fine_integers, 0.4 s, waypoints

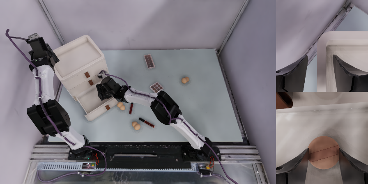R 358 257 43, 51 66 -56, 64 -72 -27, 51. L 429 517 272, 68 53 -51, 62 -78 1, 45. Camera -175 7 949, 51 3 -86, 1 -100 -2
35810,25651,4313,-22720,-6867,-10298,5124,42871,51673,27201,-23408,-8188,-13423,4457

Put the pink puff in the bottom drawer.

36608,26382,4508,-22250,-6678,-10750,4439,42877,51657,27221,-23528,-8158,-13330,4448
